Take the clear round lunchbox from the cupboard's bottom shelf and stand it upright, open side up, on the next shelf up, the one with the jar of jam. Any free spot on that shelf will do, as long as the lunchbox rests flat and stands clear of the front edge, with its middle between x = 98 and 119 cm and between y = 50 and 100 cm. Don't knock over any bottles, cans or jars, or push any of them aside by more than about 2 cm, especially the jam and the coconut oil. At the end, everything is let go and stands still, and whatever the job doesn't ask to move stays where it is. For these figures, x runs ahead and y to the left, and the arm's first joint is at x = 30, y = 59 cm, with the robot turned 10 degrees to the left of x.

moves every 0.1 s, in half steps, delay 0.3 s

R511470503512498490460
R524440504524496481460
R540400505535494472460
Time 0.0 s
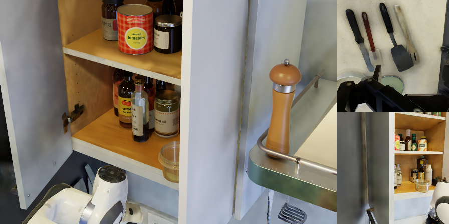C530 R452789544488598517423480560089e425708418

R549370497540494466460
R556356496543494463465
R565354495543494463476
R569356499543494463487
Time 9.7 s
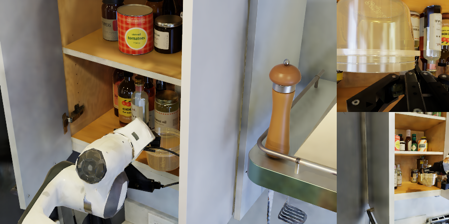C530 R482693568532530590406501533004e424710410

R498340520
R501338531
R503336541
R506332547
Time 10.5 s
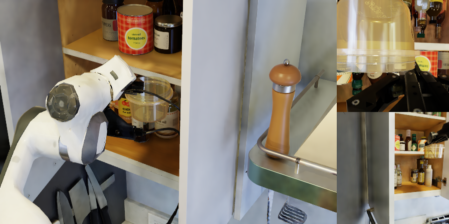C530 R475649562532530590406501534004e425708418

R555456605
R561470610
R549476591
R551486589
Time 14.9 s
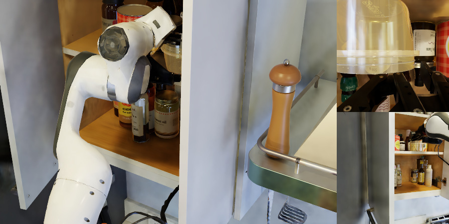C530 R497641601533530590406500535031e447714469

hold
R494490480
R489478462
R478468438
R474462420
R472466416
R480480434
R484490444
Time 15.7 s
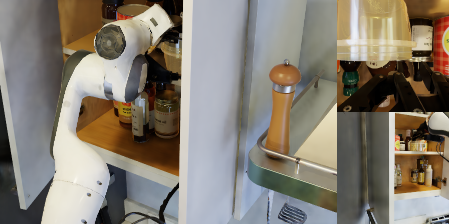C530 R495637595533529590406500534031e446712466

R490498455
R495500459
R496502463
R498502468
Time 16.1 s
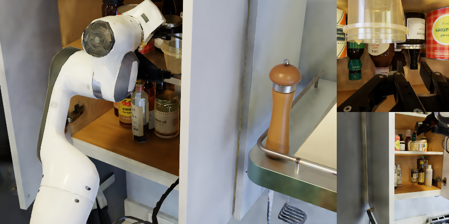C530 R490632586533529590406499534031e443709459

R499502472
R499502475
R501502476
R502502477
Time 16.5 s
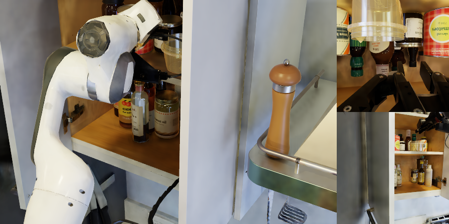C530 R489630581533529590406499534031e441708455

R502502477
R504504484
R505506489
R507508493
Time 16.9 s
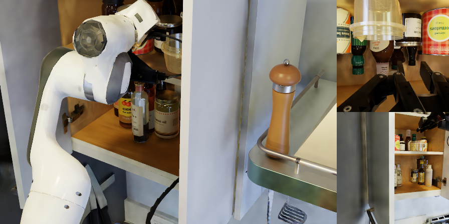C530 R488629578533530590406499534031e440707453

R508508494
R510508495
R508506494
R507504496
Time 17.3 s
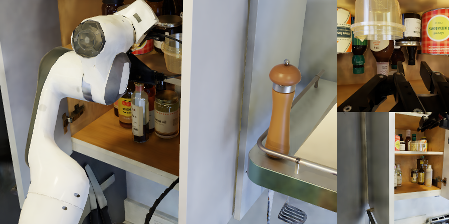C530 R487629578533530590406499534031e440707452

R503502497
hold
hold
R501496501
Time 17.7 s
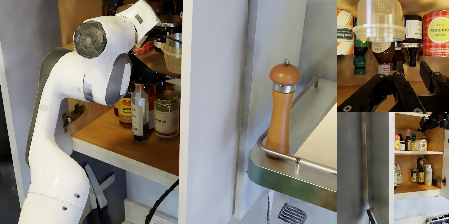C530 R488630577533531589406500535031e439707452

R502496504
R502496504
R502496504
R502496504
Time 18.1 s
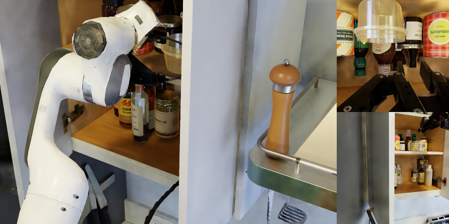C530 R488630577533531589406500535031e439707451

hold
hold
hold
hold
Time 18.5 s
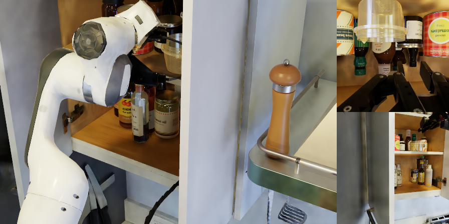C530 R489630577533530589406500535031e439707451

hold
hold
hold
hold
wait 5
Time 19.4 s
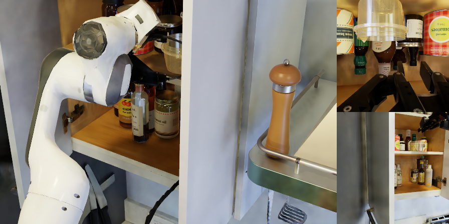C530 R489630577533530590406500535031e439707452

done
